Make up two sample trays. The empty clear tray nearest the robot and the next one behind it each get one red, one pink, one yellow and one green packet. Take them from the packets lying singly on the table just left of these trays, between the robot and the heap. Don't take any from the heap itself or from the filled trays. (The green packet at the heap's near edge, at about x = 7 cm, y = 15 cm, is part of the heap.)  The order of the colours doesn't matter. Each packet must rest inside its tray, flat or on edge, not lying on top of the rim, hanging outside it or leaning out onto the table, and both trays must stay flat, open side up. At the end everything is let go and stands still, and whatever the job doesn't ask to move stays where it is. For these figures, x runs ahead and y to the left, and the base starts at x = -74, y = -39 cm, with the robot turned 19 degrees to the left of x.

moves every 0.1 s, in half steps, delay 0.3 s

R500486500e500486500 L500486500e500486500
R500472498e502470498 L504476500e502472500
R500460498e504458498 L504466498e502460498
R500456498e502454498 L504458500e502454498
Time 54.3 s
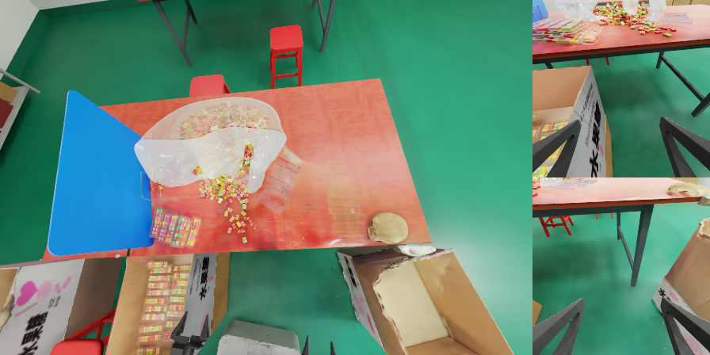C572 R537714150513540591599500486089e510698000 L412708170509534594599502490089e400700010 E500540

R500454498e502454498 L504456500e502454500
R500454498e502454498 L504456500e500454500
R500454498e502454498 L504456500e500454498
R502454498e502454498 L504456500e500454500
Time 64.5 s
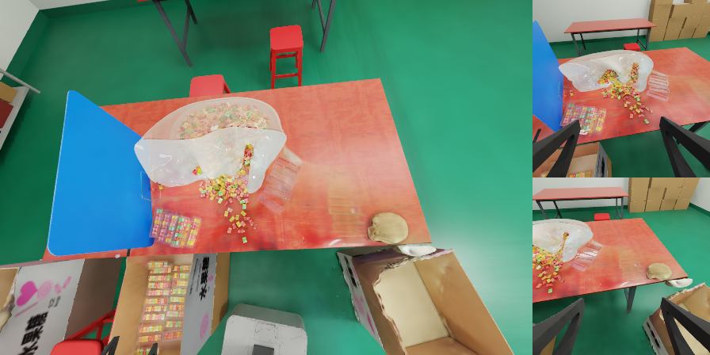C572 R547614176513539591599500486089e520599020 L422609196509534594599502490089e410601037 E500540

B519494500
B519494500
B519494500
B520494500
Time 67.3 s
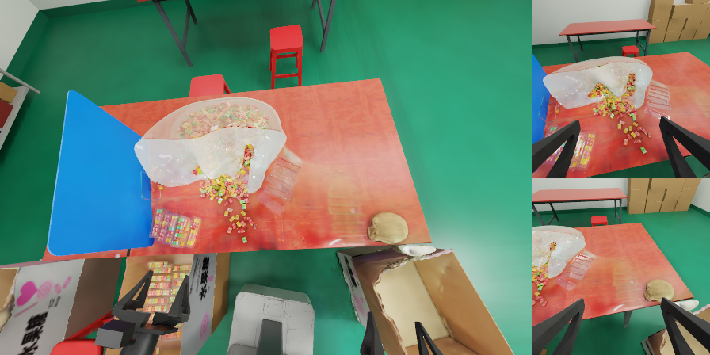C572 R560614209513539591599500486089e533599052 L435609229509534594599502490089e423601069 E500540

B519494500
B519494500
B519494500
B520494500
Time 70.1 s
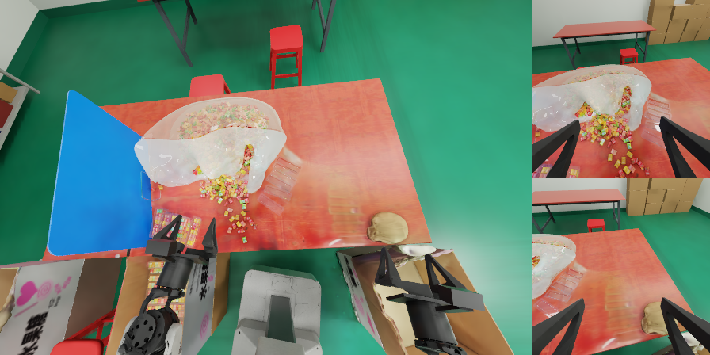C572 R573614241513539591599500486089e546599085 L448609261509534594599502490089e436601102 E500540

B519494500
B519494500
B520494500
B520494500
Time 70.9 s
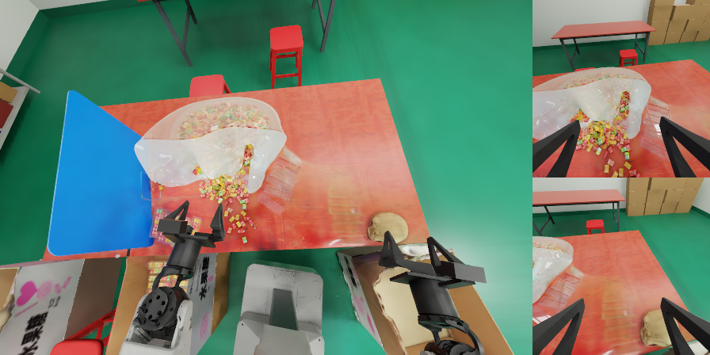C572 R577614250513539591599500486089e550599094 L451609270509534594599502490089e440601111 E500540

B519494500
B519494500
B519494500
B519494500
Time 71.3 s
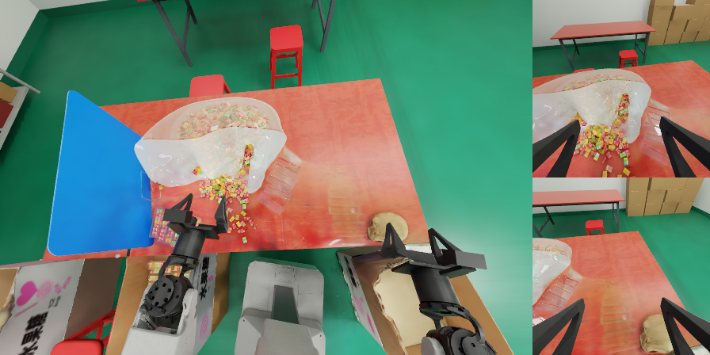C572 R579614255513539591599500486089e552599099 L453609275509534594599502490089e442601116 E500540

B519494500
B520494500
B520494500
B515495500
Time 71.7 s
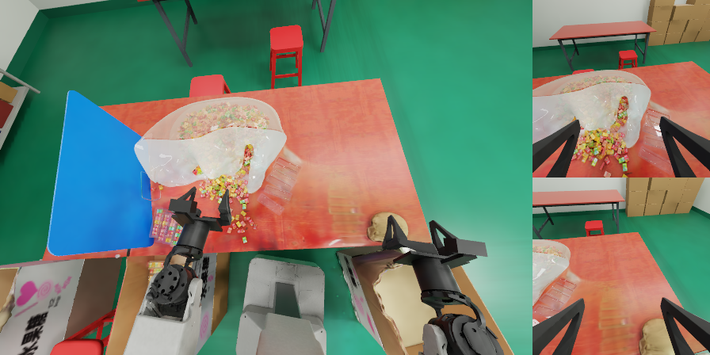C572 R580614260513539591599500486089e553599103 L455609279509534594599502490089e444601120 E500540

B510496500
B505497500
hold
hold
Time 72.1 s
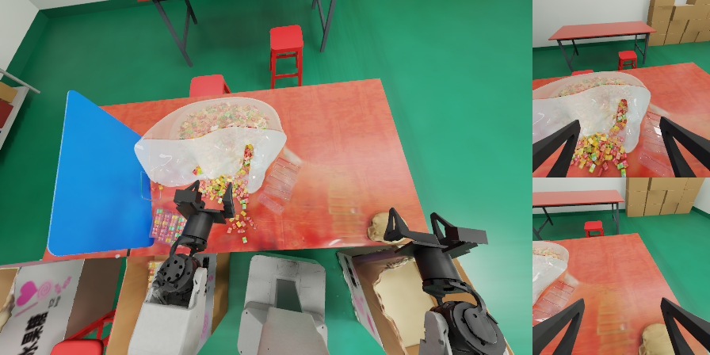C572 R582614264513539591599500486089e555599108 L457609284509534594599502490089e445601124 E500540

hold
E575601
E575601
E543560
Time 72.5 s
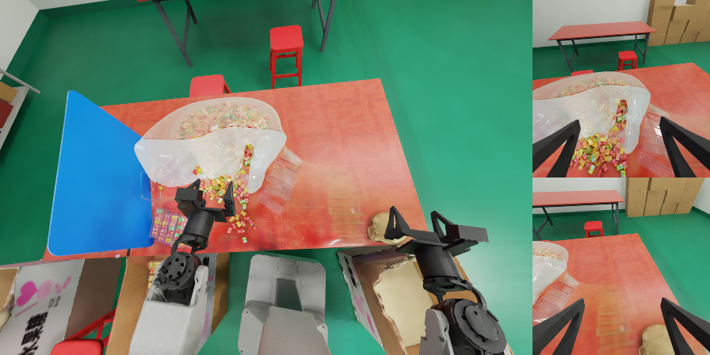C572 R583614265513539591599500486089e555599108 L457609284509534594599502490089e446601125 E502542

E503510
hold
hold
L498506500497506504460
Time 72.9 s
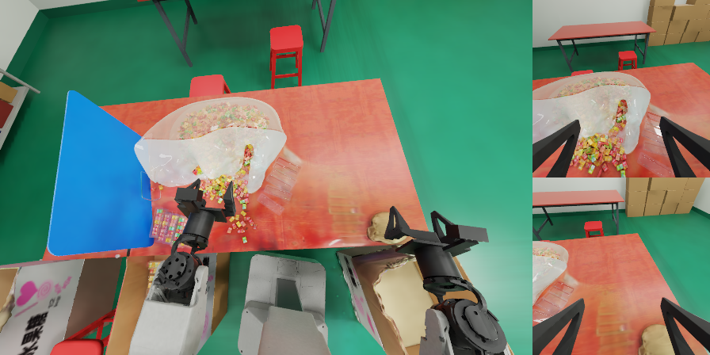C572 R583614265513539591599500486089e556599108 L457609284509534594599502490089e446601125 E515560

L496516497497510508460
L497534494494522517460
L497552490488532527473
L495556489488536531489
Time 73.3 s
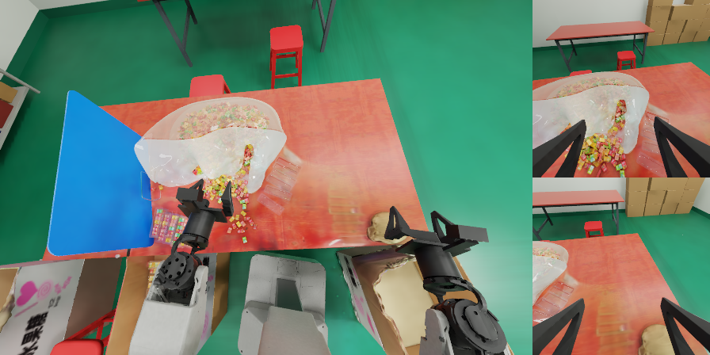C572 R583614265513539591599500486089e556599108 L458609284511534593599502488066e444601125 E515560

L491550493488534529500
L493548493488534527500
L491544495488532527500
L491546495488534529500
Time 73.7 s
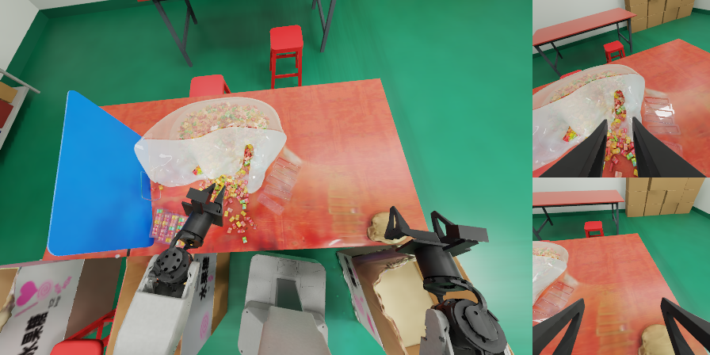C572 R583614265513539591599500486089e556599108 L458618283524542588593516467028e427599128 E515560

L490542497490532527500
L490544499490534529500
L488540496490532527500
L490544497490536527500
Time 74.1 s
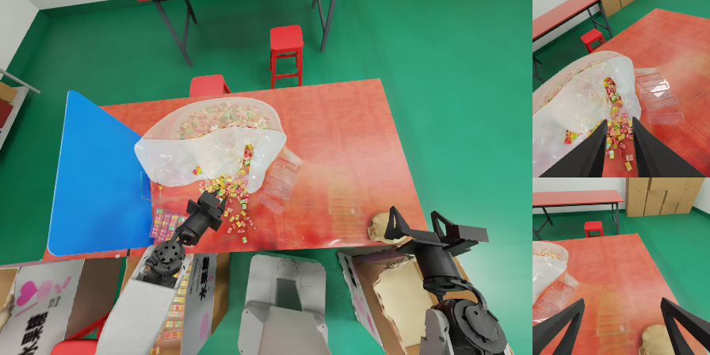C572 R583614265513539591599500486089e556599108 L458628280534555576579527445028e409594134 E515560

L486538500491532525500
L488546500490536529500
L486534502493530525500
L486546500490538529500
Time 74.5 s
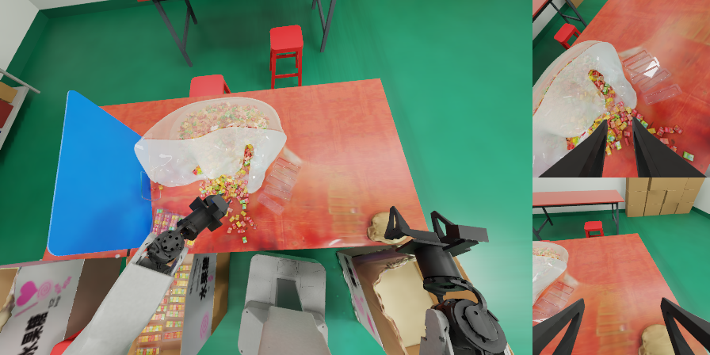C572 R583614265513539591599500486089e556599108 L457638278540567562558533426028e393589145 E515560

L483532504493530523500
L487540504492534527500
L482526512497526524500
L496538501491534525500
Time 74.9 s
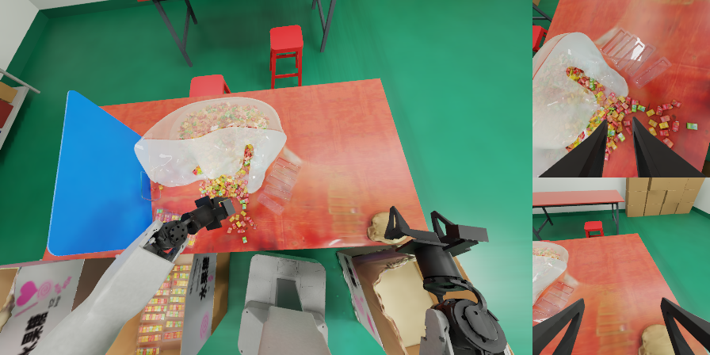C572 R582614265513539591599500486089e556599108 L456648276541579546532535412028e383584157 E515560

L486528510493528521500
L487542504491534525500
L486530512495530524500
L488536511492534527500
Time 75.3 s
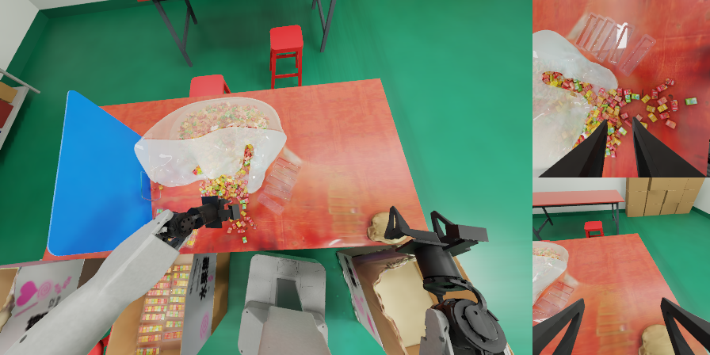C572 R582614265513539591599500486089e556599108 L456657274536588532507532405028e379581168 E515560

L493532507493530523500
L495540507490534525500
L497530510493530521500
L499536510493532523500
